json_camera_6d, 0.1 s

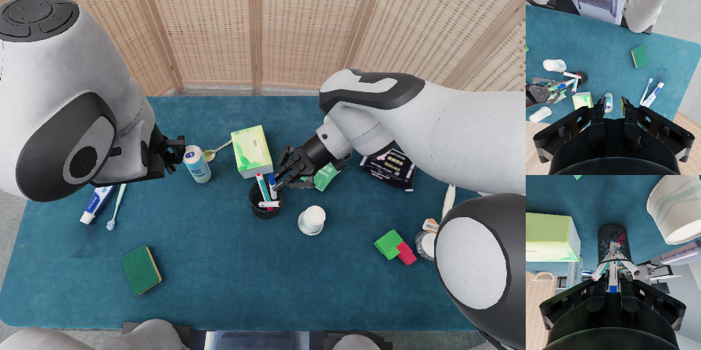R 38 18 768, -74 58 35, 43 80 -41, 15. L -191 -14 554, -1 36 93, -99 16 -7, 30. Camera 852, 0 -37 -93
{"right": {"position": [0.038, 0.018, 0.768], "rotation": [0.523, 0.152, 0.838, 0.429, 0.803, -0.414], "gripper": 0.015}, "left": {"position": [-0.191, -0.014, 0.554], "rotation": [0.170, 0.920, -0.354, -0.985, 0.156, -0.069], "gripper": 0.030}}

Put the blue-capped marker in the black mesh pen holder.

{"right": {"position": [0.041, 0.023, 0.773], "rotation": [0.540, 0.133, 0.831, 0.436, 0.801, -0.411], "gripper": 0.000}, "left": {"position": [-0.192, -0.014, 0.554], "rotation": [0.170, 0.920, -0.354, -0.985, 0.155, -0.070], "gripper": 0.030}}
